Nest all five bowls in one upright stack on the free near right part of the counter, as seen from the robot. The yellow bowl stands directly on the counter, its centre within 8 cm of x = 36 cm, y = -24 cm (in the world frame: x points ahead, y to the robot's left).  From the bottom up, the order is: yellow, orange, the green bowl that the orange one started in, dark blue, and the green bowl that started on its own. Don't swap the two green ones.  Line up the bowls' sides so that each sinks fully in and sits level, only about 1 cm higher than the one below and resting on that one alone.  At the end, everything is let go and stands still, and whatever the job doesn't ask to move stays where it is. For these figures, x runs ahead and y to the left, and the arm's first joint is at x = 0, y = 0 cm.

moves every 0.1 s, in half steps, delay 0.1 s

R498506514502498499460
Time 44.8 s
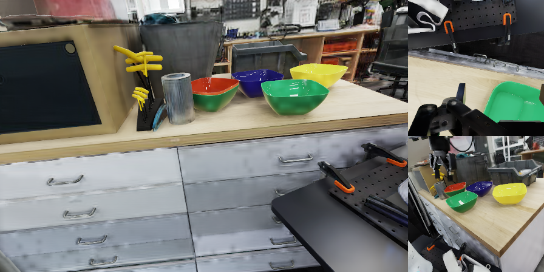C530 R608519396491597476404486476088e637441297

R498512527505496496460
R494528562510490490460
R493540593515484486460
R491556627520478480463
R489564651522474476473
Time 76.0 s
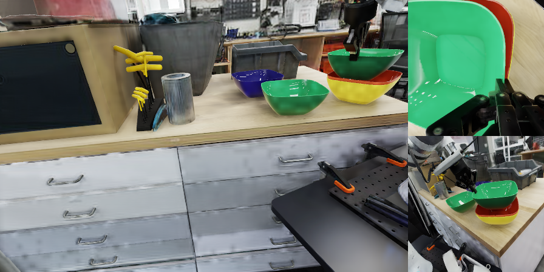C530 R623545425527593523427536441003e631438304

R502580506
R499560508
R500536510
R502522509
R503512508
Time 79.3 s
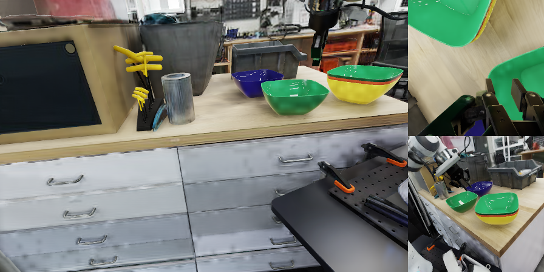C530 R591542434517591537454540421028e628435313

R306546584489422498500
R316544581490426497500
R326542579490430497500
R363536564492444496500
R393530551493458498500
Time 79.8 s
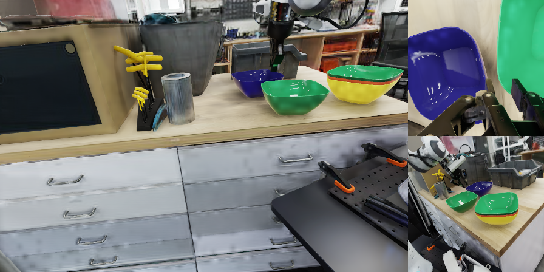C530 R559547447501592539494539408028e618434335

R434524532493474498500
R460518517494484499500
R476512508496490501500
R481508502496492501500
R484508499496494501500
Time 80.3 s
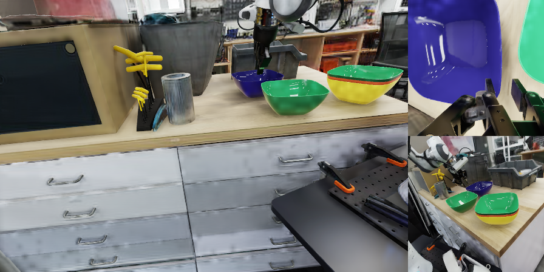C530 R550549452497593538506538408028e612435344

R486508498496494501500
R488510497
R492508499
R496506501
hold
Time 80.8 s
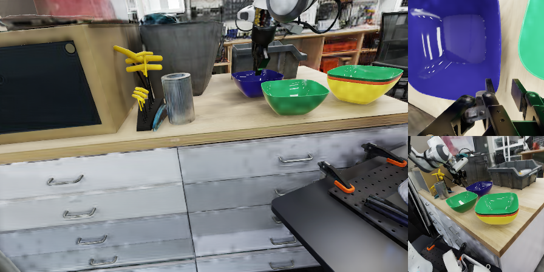C530 R548551452496593536509536407028e611435344

hold
hold
hold
hold
hold
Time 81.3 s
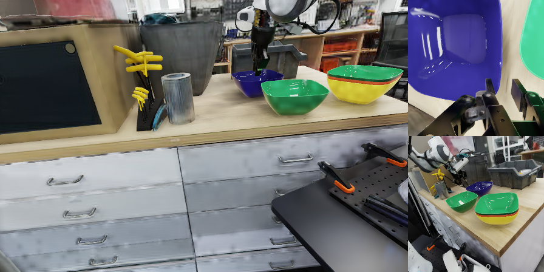C530 R548551452496593536509536407028e611436345

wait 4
R511512502500498500491
R521526504500496500491
R520544510500494500493
R518560514
R511564514
R506560515
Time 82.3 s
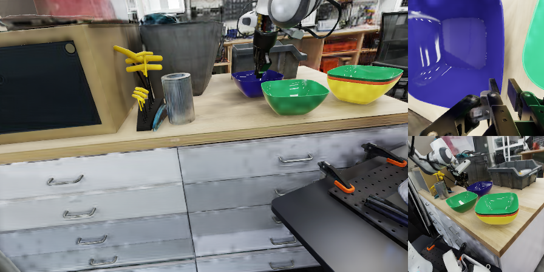C530 R550556454495593535510536407019e610436348

R504540512
R504522509
R504508509
R504502509
R506500508503498498481
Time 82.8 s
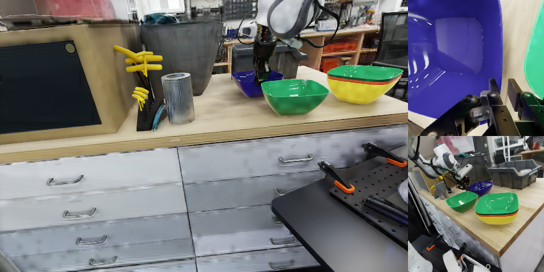C530 R550561454495594535510535407019e608438351

R506502508503498498481
R506502508502498499484
R502502506500500500494
R504492499
R506480495
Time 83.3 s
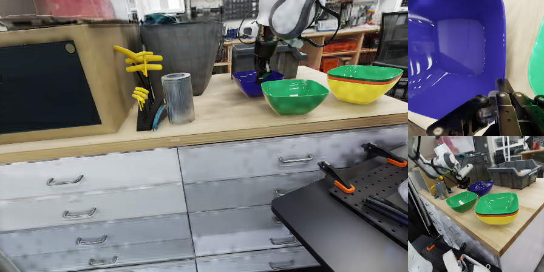C530 R552561456495593536511536407002e608437351

R517448490
R528418481
R544380469
R557354457
R560354447
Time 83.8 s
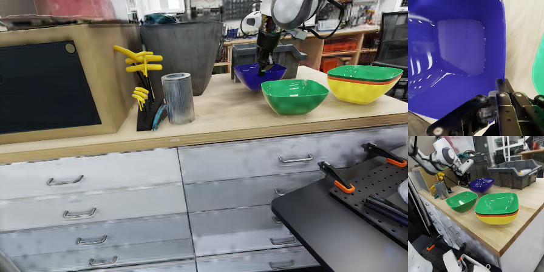C530 R556549457495593537511538408002e613436345

R558364441
R548400444
R537432447
R525466456494500502498
R515488464494500502498
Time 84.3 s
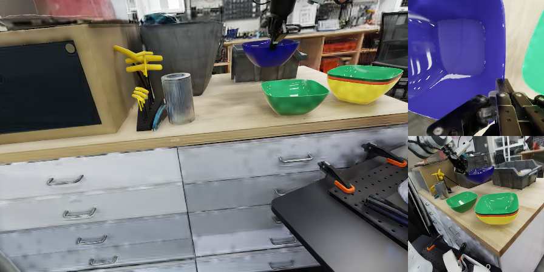C530 R563529453496592539511539409002e621433331

R510500467494500502498
R508504471491500502498
R507502472493500500498
R506498475494500502498
R506496478
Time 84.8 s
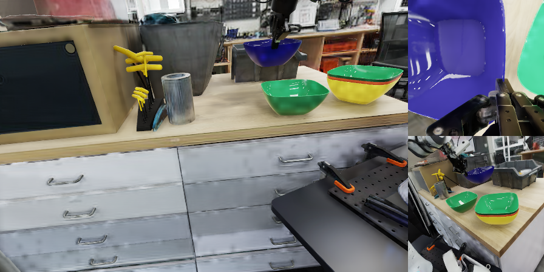C530 R564530452496593537511537408002e623433329

R504496482
R502496486
R500498493
hold
R496502501
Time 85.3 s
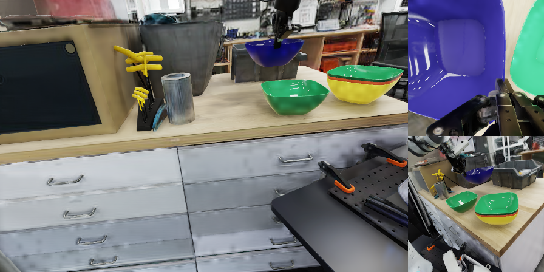C530 R565529449495593536511537408002e624433327

R497502502
R498502504
R498502504
R498502504
R498502504
R498502504
R498502504
R510502500500506500498
R522502499500514500498
R552502489500532500498
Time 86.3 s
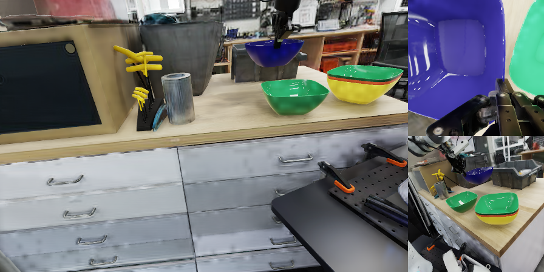C530 R565529449495593536511536407002e624433327

R582500478500550500498
R616498468502568499498
R639492458505580496498
R650490449505588496498
R653488444506592495498
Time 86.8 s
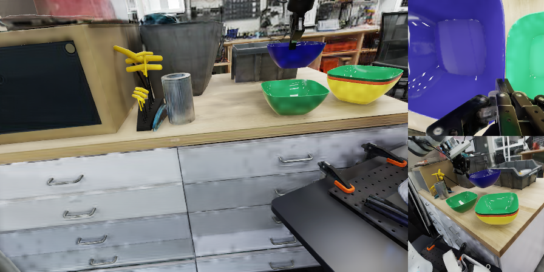C530 R583531445508594532474533409003e626434321

R653498444506594495498
R655506446507594492498
R644534449507588492498
R633556454507580492498
R597584466507558492498
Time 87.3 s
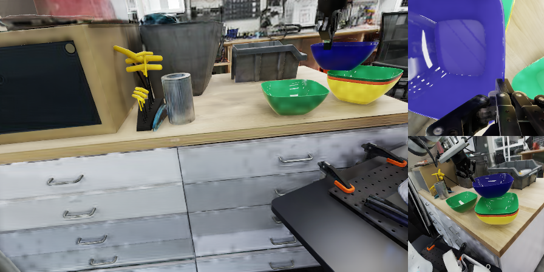C530 R609535436524595522430532436003e626435314

R565604476505540494498
R533598490505522494498
R514586502506512495498
R506560508506508495498
R504544512508504497498
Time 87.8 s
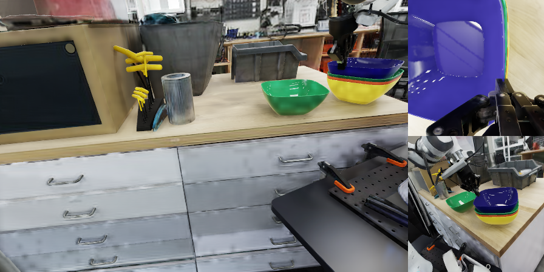C530 R617551432528594517421533448003e624434317

R504524512509504496498
R506514511509502496498
R504506512508502497498
R503504510508502497498
R503504510508502497526
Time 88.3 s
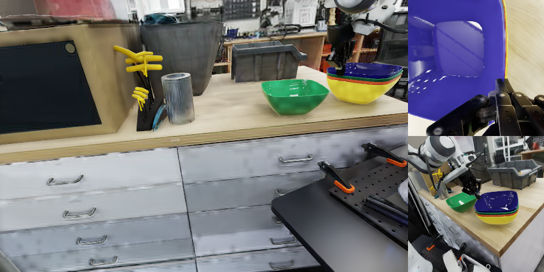C530 R617554432529594517421533448003e623434320

R503504510508502497526
R503504508506502498523
R504506502503502498514
R503504500
hold
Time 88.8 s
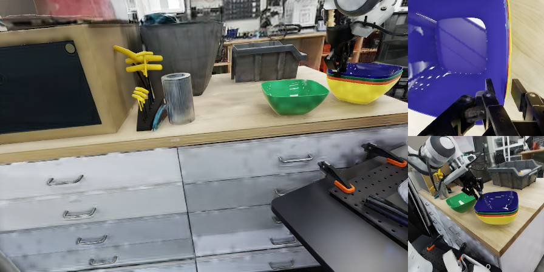C530 R617554433531593520421536450028e622433321

hold
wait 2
R495484496
R491470494
R472436486500502500500
R453408478498504501500
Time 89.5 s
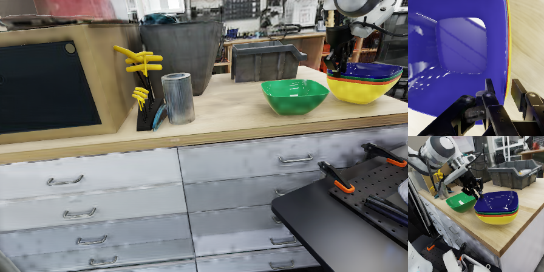C530 R617553433531593520421537450028e622434320

R413412471498516501500
R379428469497526502500
R345466471496538501500
R326498476494544502500
R316520481491550502500
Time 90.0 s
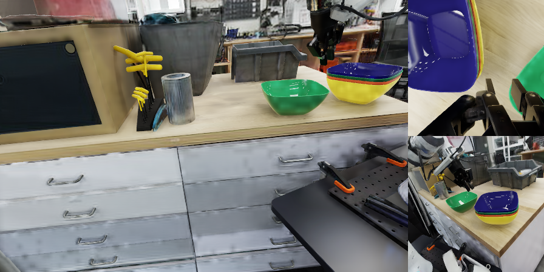C530 R597542430533592520415539465028e619434318

R309532486490552503500
R307536490487554502500
R304536493487556502500
R318532495487552502500
R330528493486550501500
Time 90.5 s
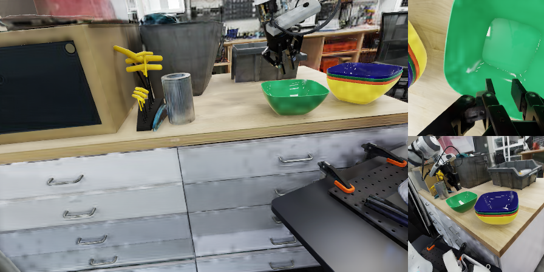C530 R566547428536593511407537490028e611434335

R368522492486540501500
R398514492487530500500
R440504490486520498500
R466496488488512497500
R482490486490506497500
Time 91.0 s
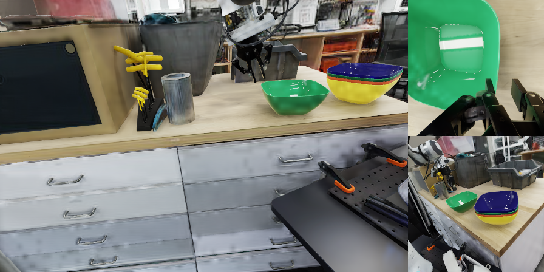C530 R546552429535594502407535508028e604439353

R488488481490504497500
R492488479490502497500
R493488478490502497500
R493490480493502498500
R496494488494500499500
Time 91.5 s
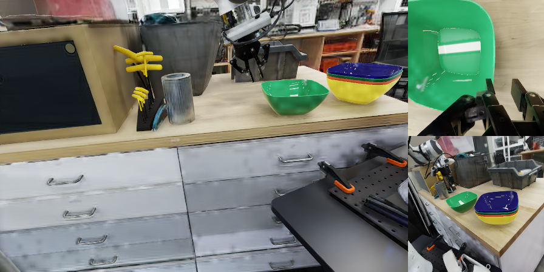C530 R545551427536593499407536509028e603440354

R499500496
hold
R505502504
R504502502
hold
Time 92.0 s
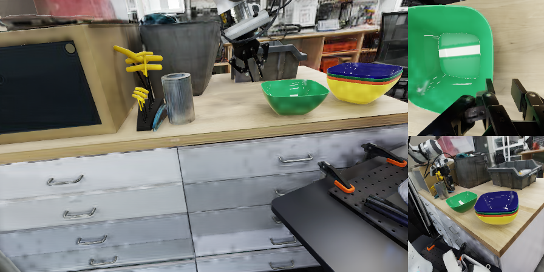C530 R545551426536593497407536509028e602440355

hold
hold
hold
hold
hold
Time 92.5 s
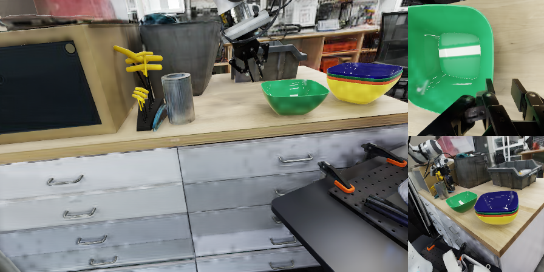C530 R544551426536593497407536508028e602440355

R509512498
R518526497
R526546495
R532566493
R529568495
R525564496
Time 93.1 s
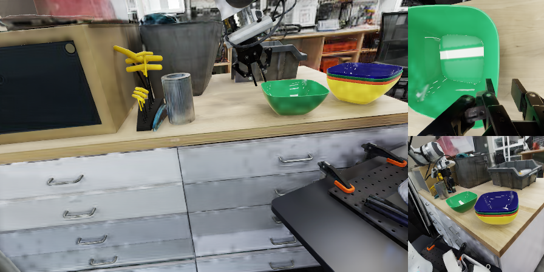C530 R548555426537593495407537508028e602440355

R516544501
R511526504
R506514508507498500500
R506510508507500500500
R506510508507500500473
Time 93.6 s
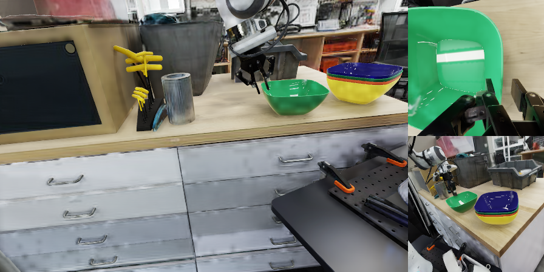C530 R549561424536593494407537508028e602441356

R506510508507498500473
R505510506507500500475
R505508504506502501485
R510492503503502500495
R515478504
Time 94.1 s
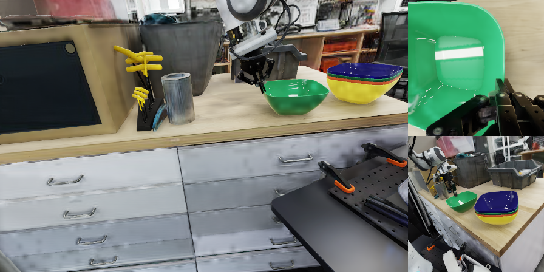C530 R550562425536593496407537508003e603440356

R528446507
R539412505
R555372506
R567342499
R568338494
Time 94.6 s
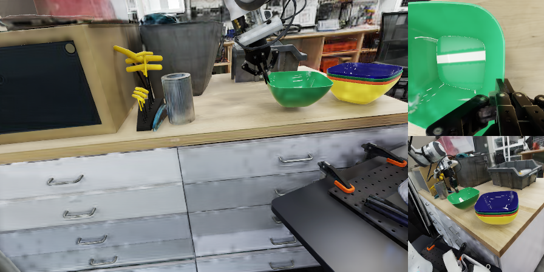C530 R556550430536593499407536511003e606438350

R560346490493498500498
R543378487493498500498
R529410485491498502498
R512446483490498503498
R504468482488498501498
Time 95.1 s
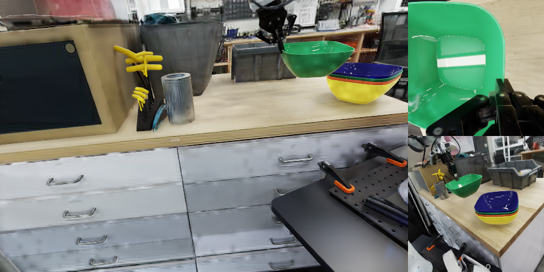C530 R565531431537593502408536512003e611435339

R500480483488498501498
R498482484488498501498
R496482485488496501498
R496482485488496501498
R497482490491498502498
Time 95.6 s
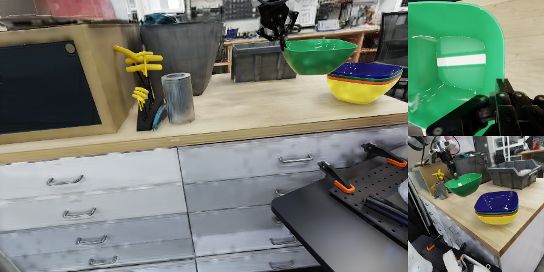C530 R566529430537593500408537511003e611434338

R496486495494500502498
R498492497
hold
hold
R500504500
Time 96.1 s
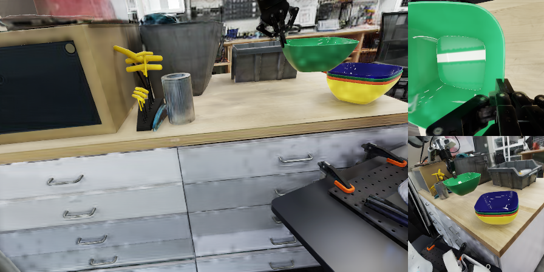C530 R565527429536593497407536509003e611434338

R500504500
R500504500
R500504500
R500504500
R501504502
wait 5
R514500499500494500498
R532500499500488500498
R574500495502472499498
R611500491503458500498
R653496487506444501498
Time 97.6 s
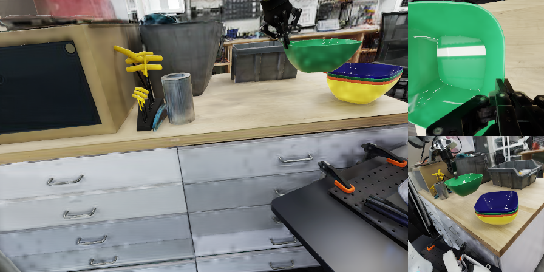C530 R572528429536593497407536499003e614434334

R681494481508434501498
R696500474510428500498
R698506470510424500498
R686532467510426500498
R670556469511428502498
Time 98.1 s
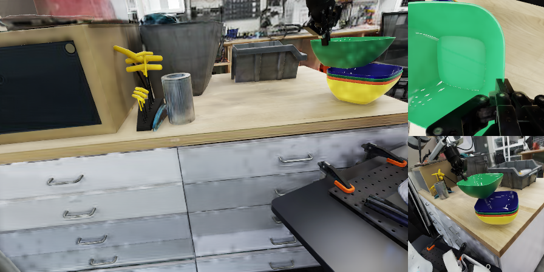C530 R606529428533594510414535463003e623434315

R621588474510444500498
R577610479508460501498
R532604486507474500498
R509588496507484500498
R500564503506488498498
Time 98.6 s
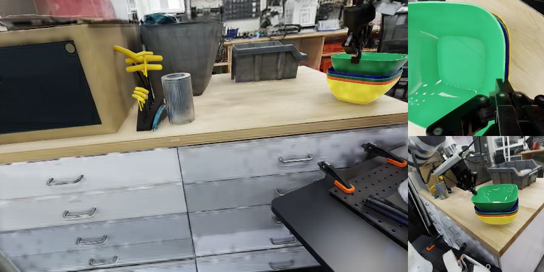C530 R622546424528594519424534445003e628437305

R499546508506492498498
R500528510506496498498
R500516510506498498498
R502510509507500500498
R500508507507500500498
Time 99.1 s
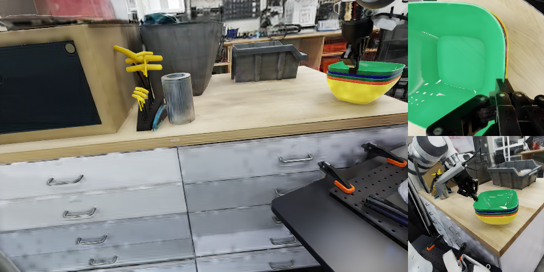C530 R622551424528594520426534443003e627436308

R500508507507500500525
R500508507504500499525
R499506506504500499524
R498508501502500499514
R495492496
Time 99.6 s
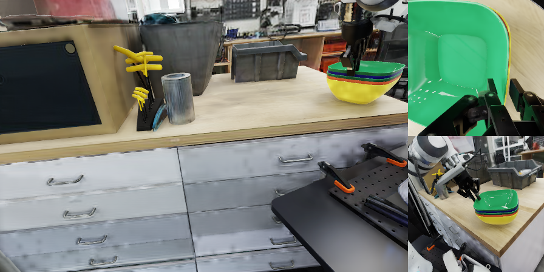C530 R622552425528593522426536443028e627436307

R491474494
R480438487500500500540
R472406479500500500540
R464380469500500500540
R458366464498498501540
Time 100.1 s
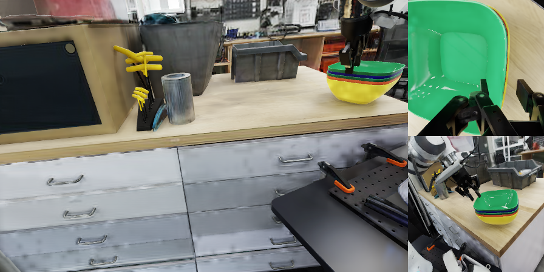C530 R620545425530593524426538445050e628437303

R464384462497498502538
R469408463494496502529
R480442470492496503520
R484466475491496502510
R487482480490496503500
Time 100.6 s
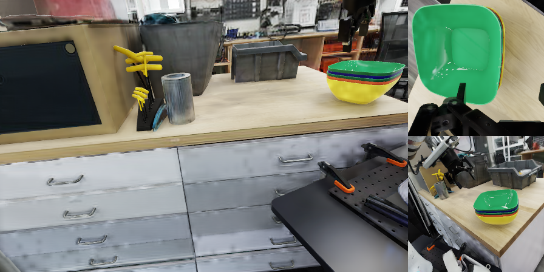C530 R617530422530592526425540447088e632441294

R487486482490494503500e516504498
R487486482490494503500
R487486482490494503500
R489488486492496503500
R496490491495498504500
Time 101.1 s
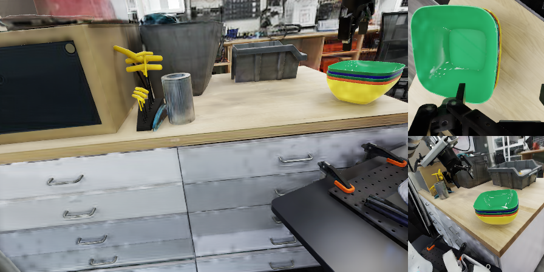C530 R615529420529593524426538444088e632442293

R501496494
R502500496
hold
hold
hold
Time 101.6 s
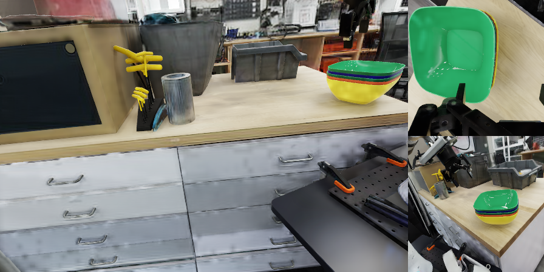C530 R615528420528593522426536443088e634442293

hold
hold
hold
hold
hold
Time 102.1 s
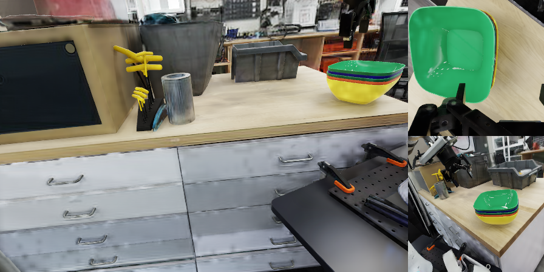C530 R615528420528593522426536443088e634442293

hold
hold
hold
hold
hold
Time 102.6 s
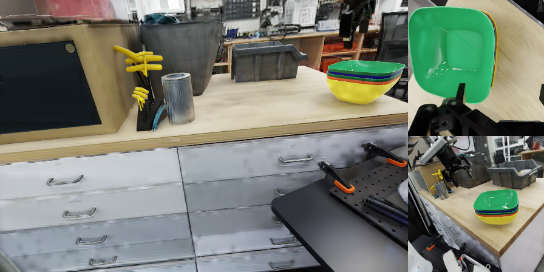C530 R615529419528593522426536443088e634442293

done
